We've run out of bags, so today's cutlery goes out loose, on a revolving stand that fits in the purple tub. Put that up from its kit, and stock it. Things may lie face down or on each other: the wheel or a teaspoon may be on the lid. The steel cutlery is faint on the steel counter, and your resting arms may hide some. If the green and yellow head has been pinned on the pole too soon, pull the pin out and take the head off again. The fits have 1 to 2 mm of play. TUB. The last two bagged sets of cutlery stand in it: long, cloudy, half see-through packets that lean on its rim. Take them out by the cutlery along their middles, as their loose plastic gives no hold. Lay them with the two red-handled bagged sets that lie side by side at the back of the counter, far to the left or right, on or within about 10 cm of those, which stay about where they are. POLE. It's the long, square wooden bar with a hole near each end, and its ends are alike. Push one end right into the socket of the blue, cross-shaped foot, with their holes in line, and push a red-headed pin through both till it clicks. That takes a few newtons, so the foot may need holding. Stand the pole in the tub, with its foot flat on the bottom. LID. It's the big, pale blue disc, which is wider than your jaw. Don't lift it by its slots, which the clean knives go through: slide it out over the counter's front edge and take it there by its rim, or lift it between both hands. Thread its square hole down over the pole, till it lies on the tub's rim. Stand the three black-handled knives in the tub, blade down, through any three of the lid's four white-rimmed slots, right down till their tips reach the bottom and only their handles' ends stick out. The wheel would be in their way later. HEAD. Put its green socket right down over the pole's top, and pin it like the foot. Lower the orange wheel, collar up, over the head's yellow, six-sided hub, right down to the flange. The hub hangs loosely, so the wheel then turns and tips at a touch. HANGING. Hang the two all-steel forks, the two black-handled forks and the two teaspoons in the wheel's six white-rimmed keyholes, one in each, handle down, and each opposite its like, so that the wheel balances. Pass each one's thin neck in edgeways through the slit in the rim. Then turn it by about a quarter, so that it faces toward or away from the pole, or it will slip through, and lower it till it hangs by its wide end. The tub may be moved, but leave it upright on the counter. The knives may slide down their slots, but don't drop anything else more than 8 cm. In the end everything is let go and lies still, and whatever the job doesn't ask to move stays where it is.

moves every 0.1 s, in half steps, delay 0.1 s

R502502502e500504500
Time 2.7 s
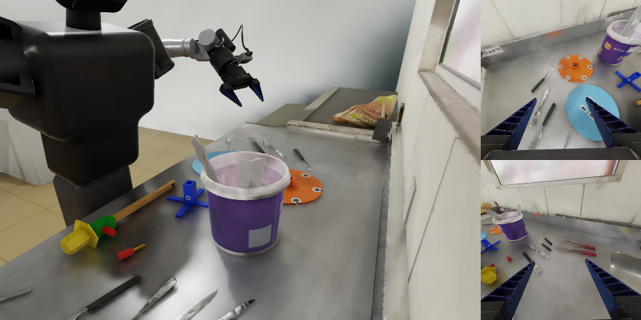C524 R409553291596528503503500400104e324514351 L515554499554558439425502434103e412513549

R514510508502496498500e503512495
R530516519503492493500e507526491
R542526529503488493500e510538488
R558530541505484491500e516548485
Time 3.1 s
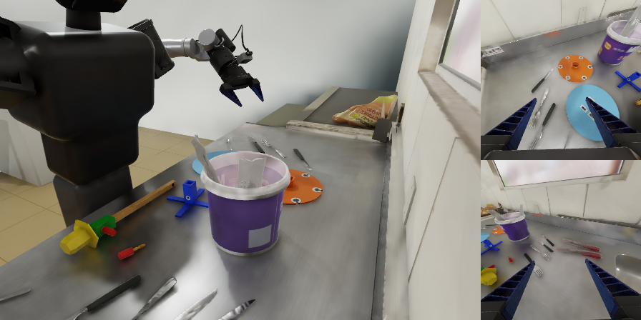C524 R413556294596526507506501400104e325517350 L515554499554558439425502434103e412513549

R574530552506480487500e523556480
R586530565504474487500e532564476
R598528575502470486500e542566473
R608518587503468483500e552566469
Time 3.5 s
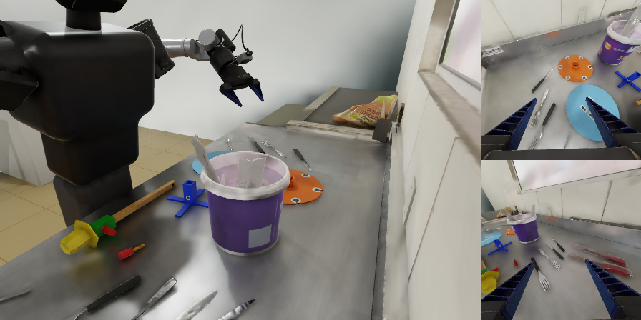C524 R428563305596518523523503403104e331529345 L515554499554558439425502434103e412513549

R612514599501464484500e559564468
R613504607497460484500e569562466
R611494617493458485500e578554467
R604484622491458483500e582546468
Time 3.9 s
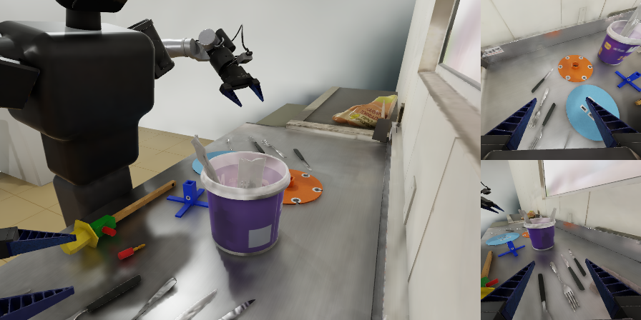C524 R451565326588509547548498412104e344542338 L515554499554558439425502434103e412513549

R594480624489458484500e586538469
R584476624487458484500e588528471
R569474620485460484500e587518473
R556476612485464486500e580510478
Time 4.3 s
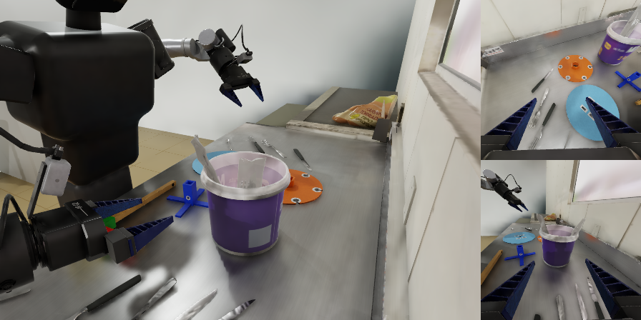C524 R470562352570505571571484431104e361549332 L515554499554558439425502434103e412513549

R543478600485468486500e574506483
R533480586486472488500e565500487
R522484569486476490500e553498489
R515490550489482494500e539496493
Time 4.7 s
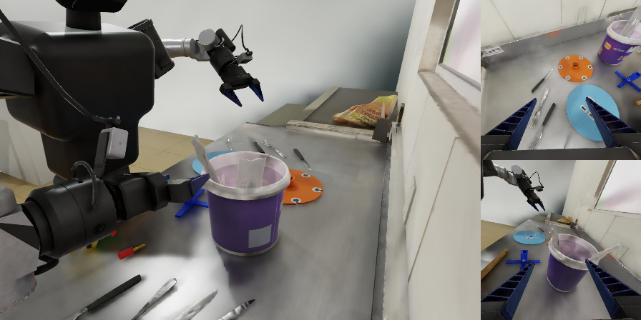C524 R479558371554508584582471450104e375550329 L515554499554558439425502434103e412513549

R507494529495490497500e522498496
R502498512e508500499
R499500504
hold
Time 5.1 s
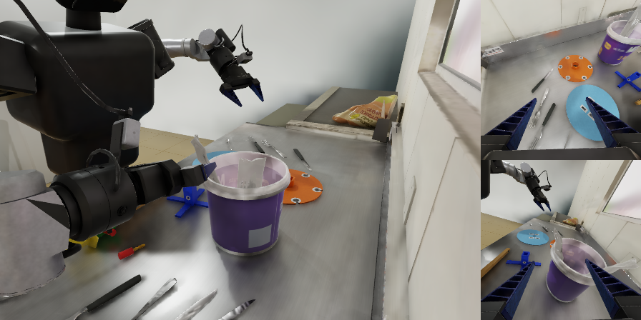C524 R480557376549510587584467457104e380550328 L515554499554558439425502434103e412513549

hold
hold
R506500511500500500460
R512502522500500500460
R515502528500498500471
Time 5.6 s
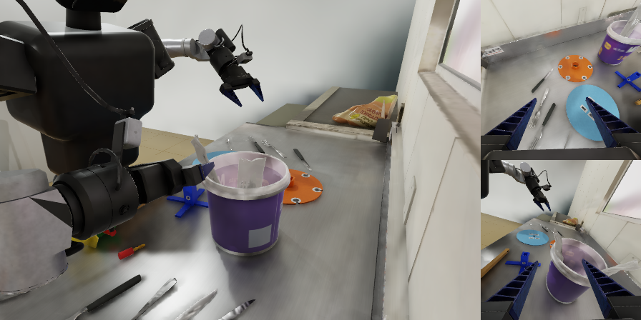C524 R481557377549510587584467457081e381550328 L515554499554558439425502434103e412513549

R515502526500498500489
R515502526
R515502526
R515502526
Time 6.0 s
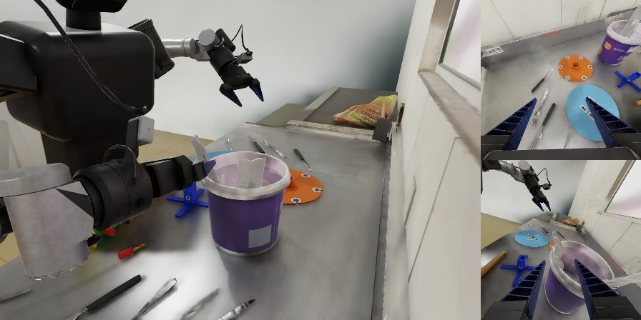C524 R484558383548510587584467457061e383551329 L515554499554558439425502434103e412513549

R515502526
R507500517500500500460
R501500506500500500460
R500500500500500500460
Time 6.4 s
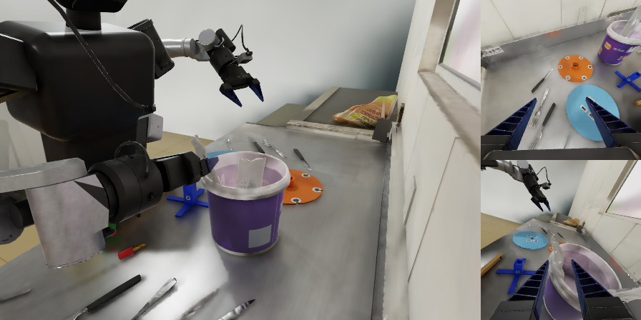C524 R486558387548510587584467457038e385552330 L515554499554558439425502434103e412513549

R500502498500500500472
R500502498500500500486
R502502500500502500488
R500502500500502500488
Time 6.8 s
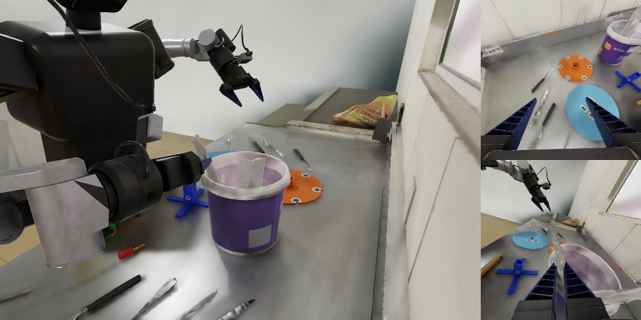C524 R486558387548510587584467457013e385552330 L515554499554558439425502434103e412513549

R500502500500500500488
R500458500
R500416500
R503390504500500498490
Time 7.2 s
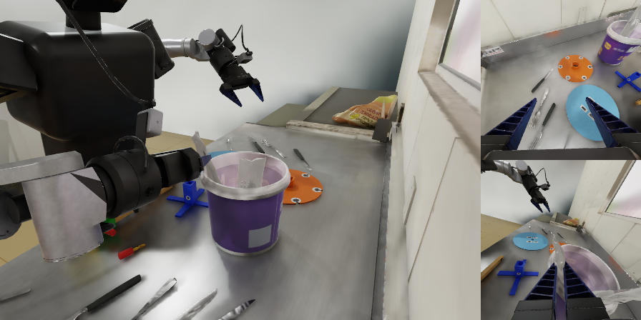C524 R486553387549511587584468457013e385550328 L515554499554558439425502434103e412513549

R503394506
R505394505498498500490
R507394505498498502490
R511394504499500504490
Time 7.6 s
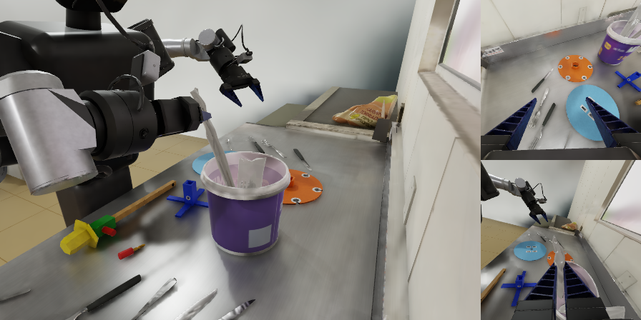C524 R487532387548512587585470457013e389539322 L515554499554558439425502434103e412513549

R513396504499500506490
R510402498497500509490
R505408495494502511490
R480422479481506509490
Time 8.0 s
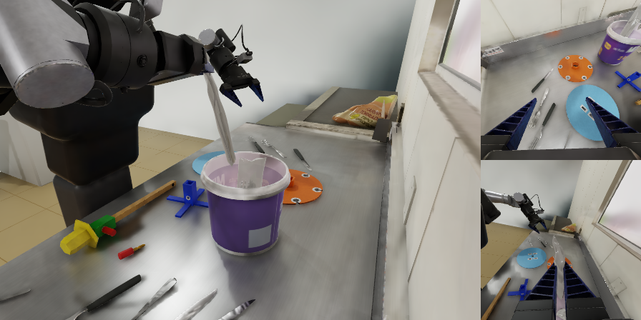C524 R489511387548516586587476456013e395525319 L515554499554558439425502434103e412513549

R458434467473508507490
R449436462469510507490
R449436462469512507490
R470458479482506503490
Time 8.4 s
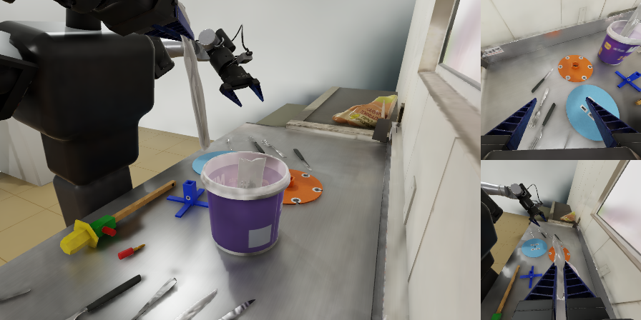C524 R481498379551537578586475455013e393508317 L515554499554558439425502434103e412513549

R491486495
R500502502
hold
hold
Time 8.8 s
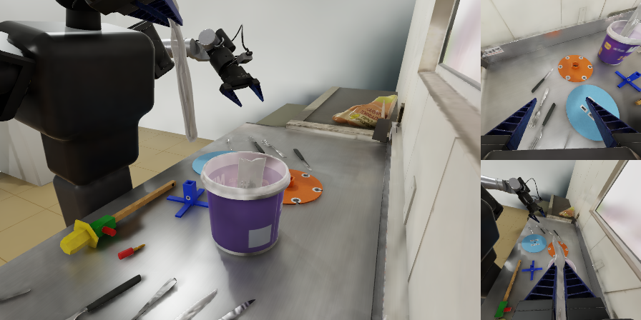C524 R478494378552541575585473455013e391502317 L515554499554558439425502434103e412513549

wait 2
R504504497500502500490e500500500
R517520483496506501490e500502500
R534544464490512504490e504504499
R550566445487516508490e508506501
R557588429484520511490e510508500
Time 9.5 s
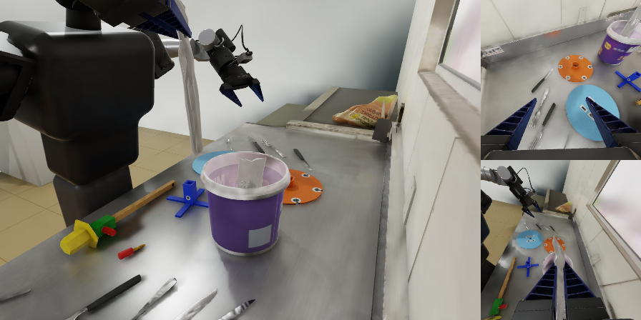C524 R484501372556545569583472452013e392503317 L515554499554558439425502434103e412513549

R560606413478524512490e508510501
R556622399472526513490e510512500
R546636387468526516490e510514500
R532644377465524518490e510514500
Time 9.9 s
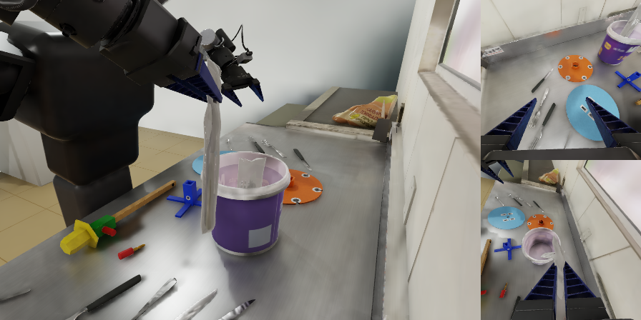C524 R496524352562562548576468443013e394505317 L515554499554558439425502434103e412513549

R518650365459522521490e512514502
R501648362457520523490e512516502
R485640361455516524490e512516502
R473628363453512524490e510516500
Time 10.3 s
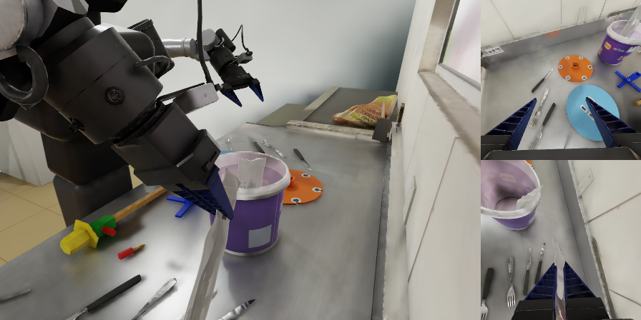C524 R499555323557581515572461442013e396509317 L515554499554558439425502434103e412513549

R459616367454510526490e508516501
R453598376456506526490e508514501
R450580387459502523490e506512501
R451564401463500522490e504512501
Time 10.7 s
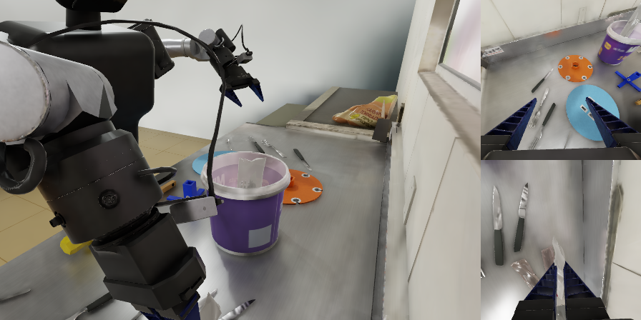C524 R490577295541589482576456453013e398512317 L515554499554558439425502434103e412513549

R455550414467500520490e504512501
R462536433474498517490e502508502
R470524452482498513490e502506500
R483514472489498508490e500504500
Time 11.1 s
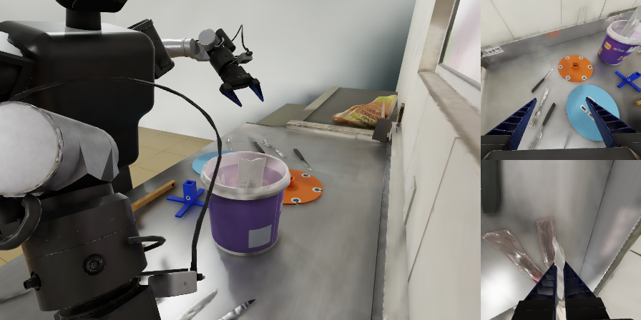C524 R482586278530588463582456463013e399513317 L515554499554558439425502434103e412513549

R494506491e500502500
R497502496
hold
hold
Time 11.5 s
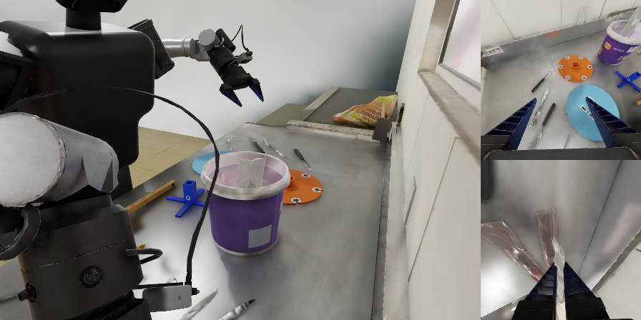C524 R481587276528587460583457465013e399514318 L515554499554558439425502434103e412513549

hold
R498514498
R498528498
R498536500
R498534500
R498532500
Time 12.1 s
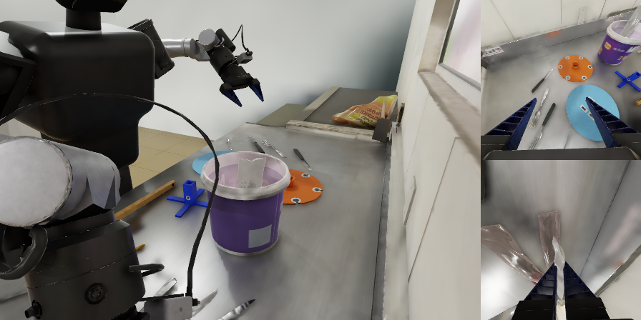C524 R481593276528587460583457465013e399516318 L515554499554558439425502434103e412513549

R498534500
R498522500500502500540
R496508499500502500540
R498500498500500500539
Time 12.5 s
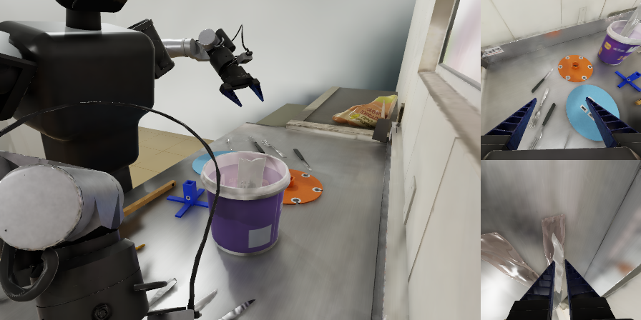C524 R481597276528587460583457465031e400519318 L515554499554558439425502434103e412513549

R498500500500500500519
R498502500500500500506
R500502502
hold
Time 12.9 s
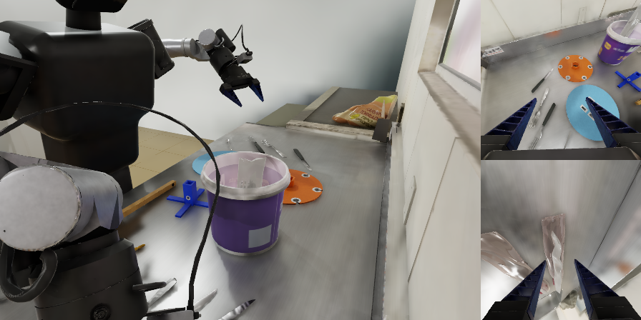C524 R481598276528587460583457465059e400518318 L515554499554558439425502434103e412513549

hold
R497456505
R493412509
R501386508
R502392510
R503436506
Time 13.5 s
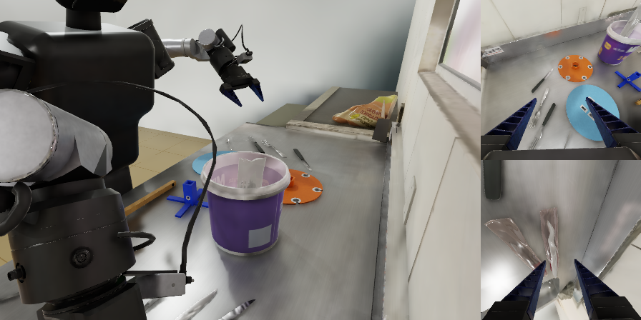C524 R479581277527587460583458464059e397511317 L515554499554558439425502434103e412513549

R504478501
hold
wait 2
R499504506504500499500e498502498
R499512520515500495500e488506498
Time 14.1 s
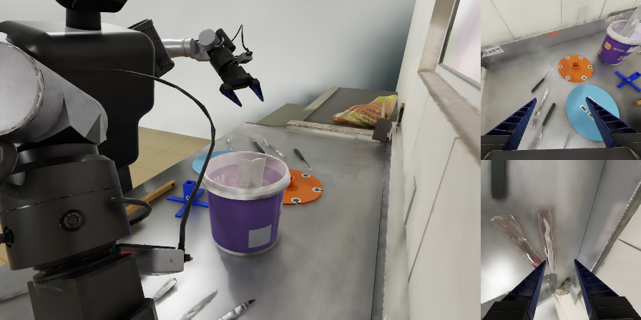C524 R479576278528587460583457465059e396509317 L515554499554558439425502434103e412513549

R498516537527500489500e473510496
R500512547535500482500e461512495
R503502554540500475500e450512494
R505484554542504471500e445510497
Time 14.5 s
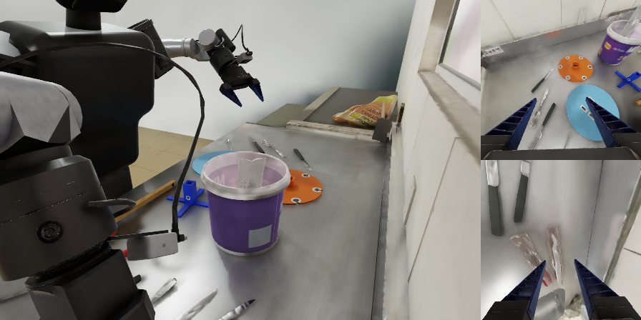C524 R479579287537591480579458456059e390510316 L515554499554558439425502434103e412513549

R508462549541504467500e443506499
R513440540539504465500e443502501
R513428528532506464500e448496503
R513422518525506467500e454492504
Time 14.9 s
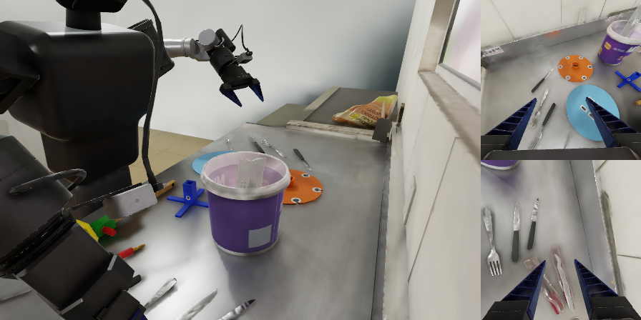C524 R482570298559581506567456440059e379511316 L515554499554558439425502434103e412513549

R508428511520504472500e464492504
R507440507512504478500e472492505
R502464502506502489500e484494503
R502486502e496498501
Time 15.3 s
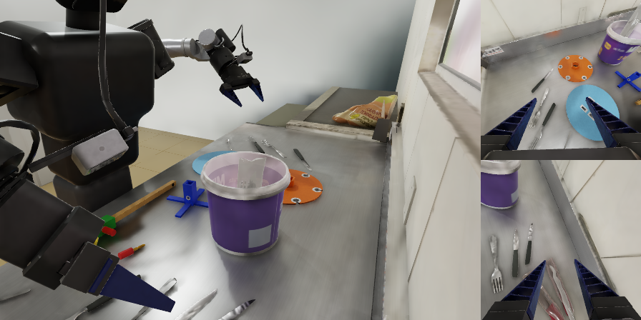C524 R484556301572567514557453433059e372510317 L515554499554558439425502434103e412513549

R499498496
hold
hold
hold
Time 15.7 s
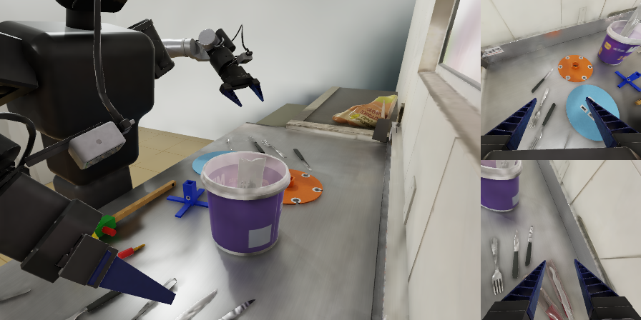C524 R484555301573567515557453433059e372510317 L515554499554558439425502434103e412513549

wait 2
R509506519510500496500e500508500
R528520570531498491500e506530499
R544538630557498486500e512560500
R552536674579498485500e515582506
R550520688591500487500e516592511
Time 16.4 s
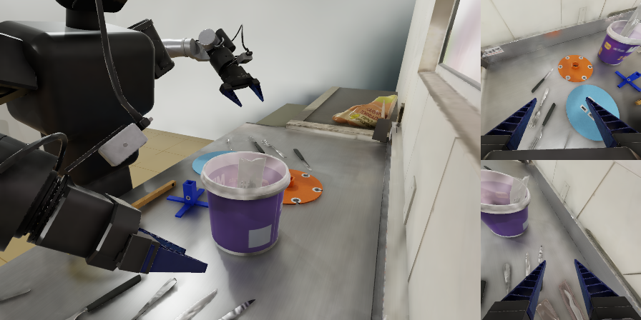C524 R491559320578552533553471421059e373518318 L515554499554558439425502434103e412513549

R542502675594504490500e516592520
R531488647586504496500e512582524
R520484608569504499500e510566523
R511486563543502501500e505540515
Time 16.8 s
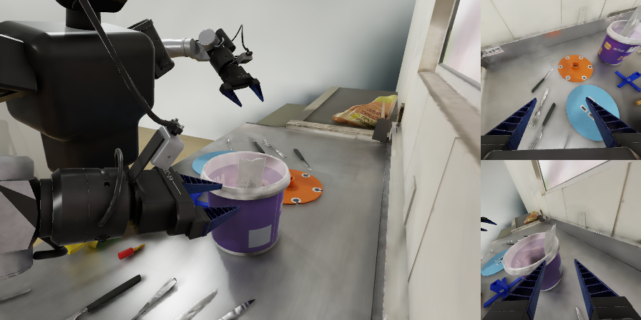C524 R500558353582517554550523416059e376535321 L515554499554558439425502434103e412513549

R502496526516500501500e501516506
R501500506
R499500504
hold
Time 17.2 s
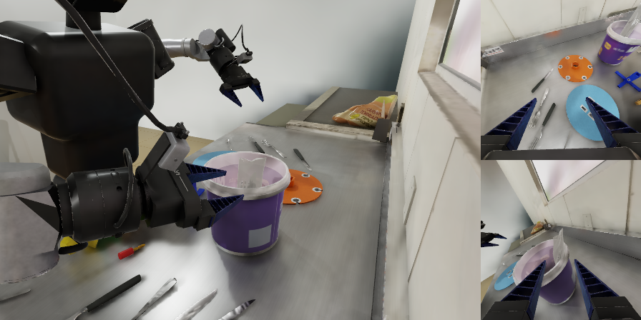C524 R501557358583510555549533420059e376540323 L515554499554558439425502434103e412513549

hold
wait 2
R512502508
R521504515
R525502516
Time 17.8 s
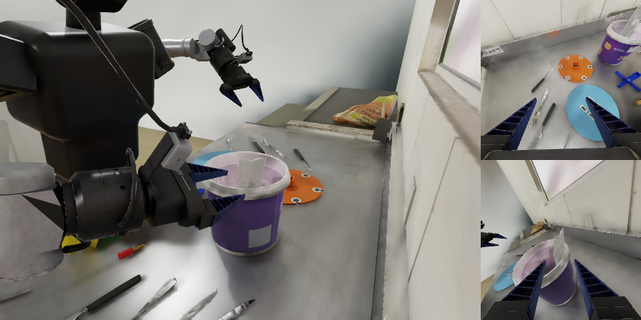C524 R502557360583510555549533420059e378540323 L515554499554558439425502434103e412513549

R525502514
R525500516
R525500516
R527502516
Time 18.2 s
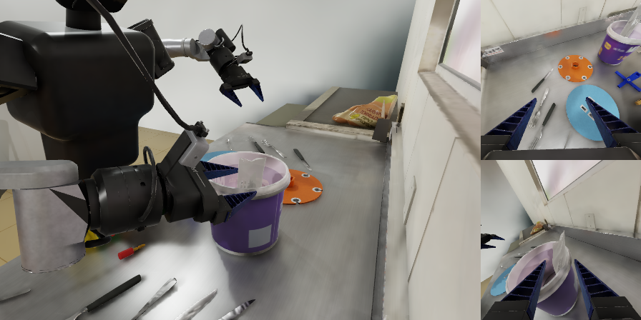C524 R507558363583510555549533420059e382541323 L515554499554558439425502434103e412513549

R527502516
R516500509500500500460
R504500501500500500460
R502500498500500500460
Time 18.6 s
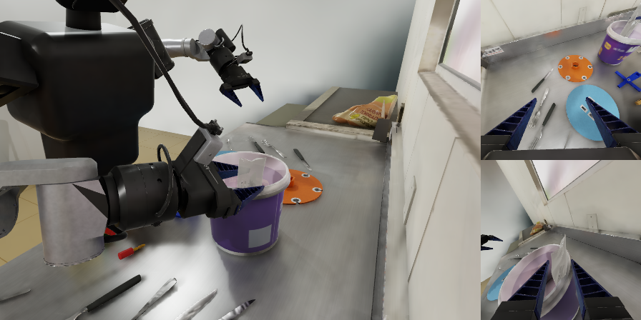C524 R510558366583510555550533420036e386542323 L515554499554558439425502434103e412513549

R502500500500500500473
R500498500500500500488
R500498500500500500488
R500498500500500500488
R497456505
R491414508
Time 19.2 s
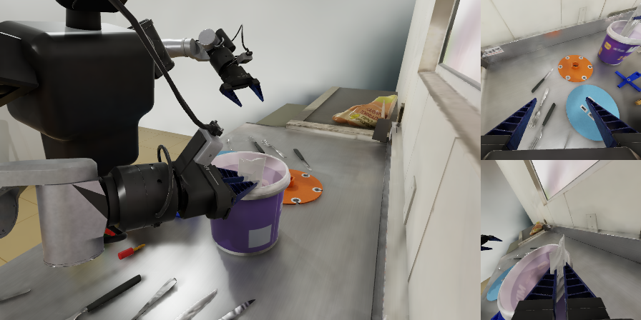C524 R510557366583511555549534420013e386540322 L515554499554558439425502434103e412513549

R487394516495500493490
R481400521490500491490
R476404528488502490490
R473406531486502488490
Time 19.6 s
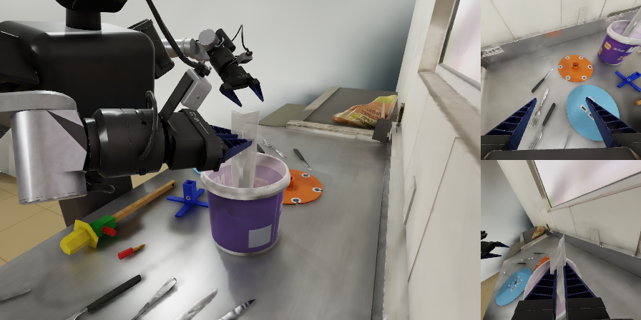C524 R508537368584510553549529418013e383525318 L515554499554558439425502434103e412513549

R466414540482502487490
R465414543479504483490
R458430552477504482490
R456444554472504480490
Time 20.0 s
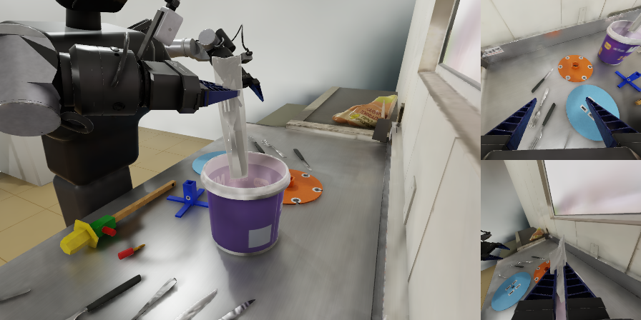C524 R501518375587507549548512413013e377505317 L515554499554558439425502434103e412513549

R456450554472504480490
R454442552472508476490e473438523
R470464536482504487490
R487490516493500497490
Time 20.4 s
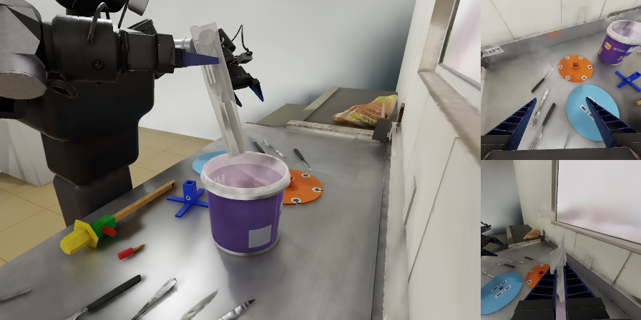C524 R493508385590504544544490411013e373488321 L515554499554558439425502434103e412513549

hold
hold
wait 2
R500500498498500498490e498500500
R497498496489498494490e494500501
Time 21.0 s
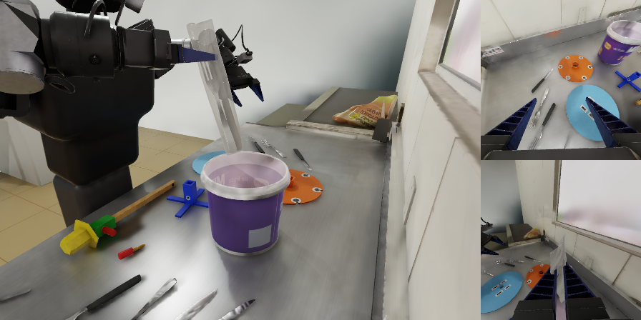C524 R492507386590504544544487411013e372487321 L515554499554558439425502434103e412513549

R495498493476494490490e488500502
R493502485463492484490e482500503
R494506475452494482490e479500506
R492516467444494483490e475500506
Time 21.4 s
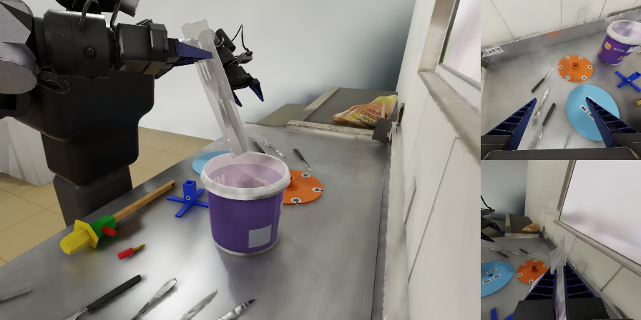C524 R491507384588505547546464419013e369487322 L515554499554558439425502434103e412513549

R491522459438494482490e473500507
R493532444433496485490e471500509
R493540434431496487490e471500509
R493542422430500492490e471500511
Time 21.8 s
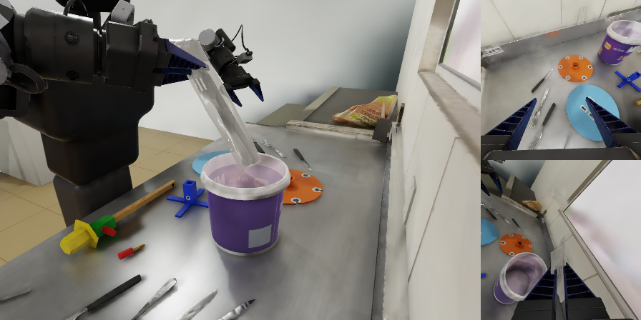C524 R489513375587517547542425449013e363487324 L515554499554558439425502434103e412513549

R490542415432502495490e471500511
R491536410437504497490e473500511
R489532413445506499490e477500510
R491526422454506502490e481500509
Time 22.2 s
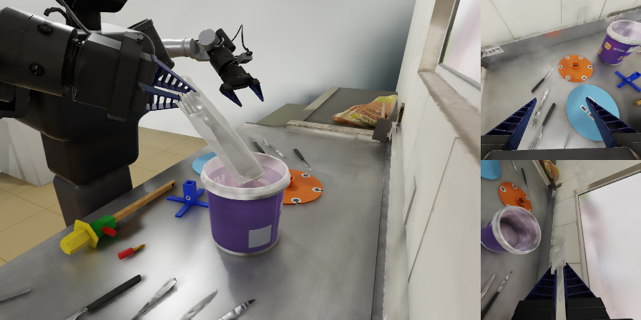C524 R487521357588534533539408491013e358487326 L515554499554558439425502434103e412513549

R492520439466504502490e487500506
R494510463480502501490e492500503
R497508482492502501490e496500501
R501502494
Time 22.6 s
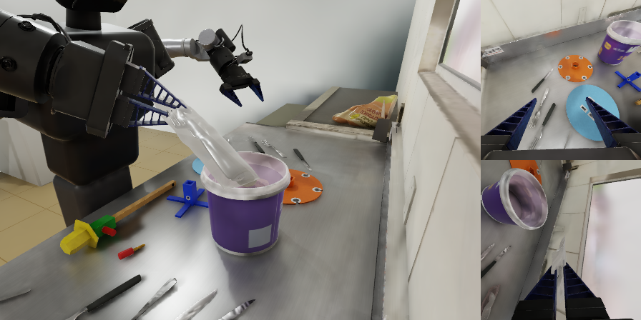C524 R485525347588541523539409510013e355487327 L515554499554558439425502434103e412513549

hold
hold
hold
R503518479499504506490e508500497
R504570430498516523490e526502487
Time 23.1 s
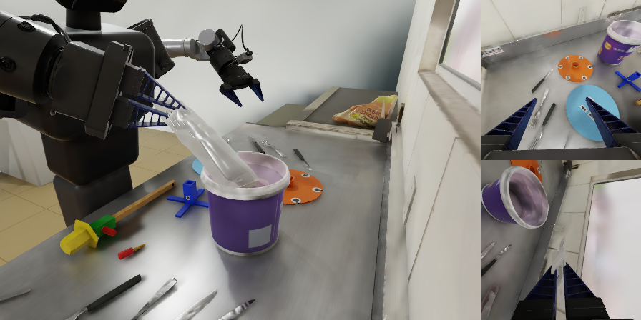C524 R485525346588542522540409511013e356487327 L515554499554558439425502434103e412513549

R500634370495530541490e549506478
R480682321489542557490e566514471
R448704290486552563490e574526469
R417696285482558562490e572538472
